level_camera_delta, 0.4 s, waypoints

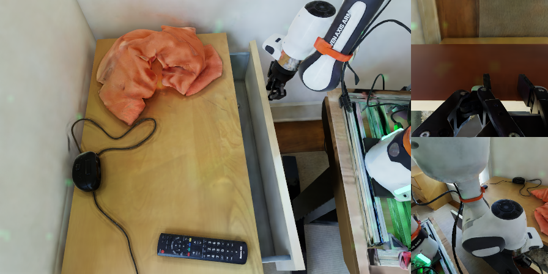R 224 750 555, -13 99 2, 4 3 -100, 35. Camera 695, 0 89 45, 100 0 0

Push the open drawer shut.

R415498497502497511499
